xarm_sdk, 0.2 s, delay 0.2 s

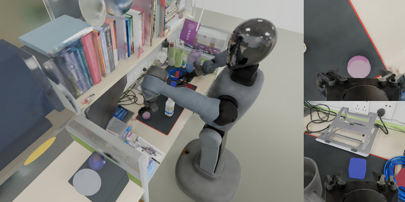R 432 -289 59, 67 32 -67, 43 -90 0, 72. L 479 129 42, 20 -11 -97, 51 86 0, 99. Camera 7 793 1158, 35 -54 -76, -84 -54 0
right.set_servo_cartesian([432.4, -288.9, 59.5, -179.7, -47.7, 25.4])
right.set_gripper_position(595)
left.set_servo_cartesian([479.0, 129.1, 42.0, 179.8, 13.0, 149.6])
left.set_gripper_position(816)

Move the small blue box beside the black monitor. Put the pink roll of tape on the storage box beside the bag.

right.set_servo_cartesian([451.9, -282.0, 44.3, -179.8, -48.1, 25.2])
right.set_gripper_position(589)
left.set_servo_cartesian([481.2, 127.6, 30.3, 180.0, 13.0, 149.8])
left.set_gripper_position(809)
